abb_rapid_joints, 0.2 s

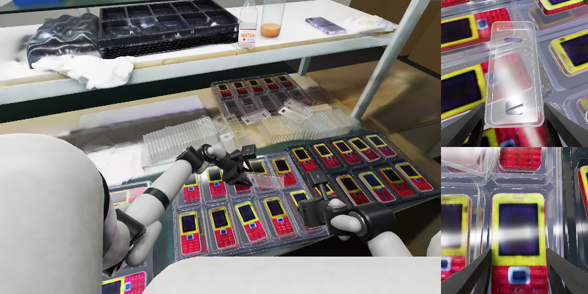R joints 35 34 5 -145 21 65 1, 391 -202 61, 56 13 -82, 22 -97 0, 52. L joints -13 13 -25 -77 -20 0 -72, 509 -40 57, -10 -76 -64, -99 14 -1, 54. Torso joints 687. Base. Camera 65 59 660, 70 0 -72, 0 -100 0
T_ROB_R: MoveAbsJ [35.4,34.0,5.0,-145.4,21.4,65.1,0.7], vmax, fine, tool0;
T_ROB_R: g_MoveTo 51.6;
T_ROB_L: MoveAbsJ [-12.6,13.0,-25.5,-77.2,-20.1,-0.4,-71.6], vmax, fine, tool0;
T_ROB_L: g_MoveTo 54.1;
Set_torso [687.1];
Set_base [0.0,0.0,0.0];

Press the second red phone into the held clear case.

T_ROB_R: MoveAbsJ [32.9,37.1,5.5,-146.8,22.7,67.1,-2.2], vmax, fine, tool0;
T_ROB_R: g_MoveTo 45.5;
T_ROB_L: g_MoveTo 47.2;
Set_base [0.0,-0.1,0.0];
